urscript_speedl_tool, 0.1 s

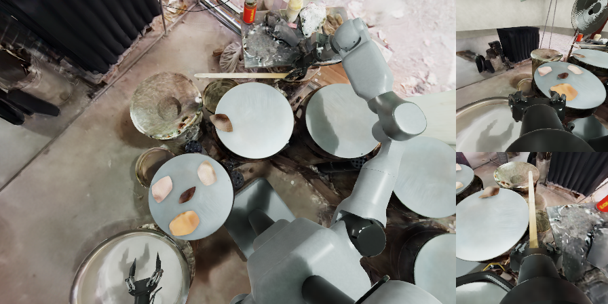R 286 817 512, -49 87 1, 3 0 100, 26. L -320 770 -299, -20 59 78, 97 0 25, 88. Camera 1675, 0 99 16, 100 0 0

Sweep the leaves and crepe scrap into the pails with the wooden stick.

speedl(in_tool([-0.012, -0.265, -0.010, -0.02, 0.00, 0.03]), a=5) # right
rq_move(255) # right
speedl(in_tool([0.000, 0.000, 0.000, 0.00, 0.00, 0.00]), a=5) # left
rq_move(0) # left
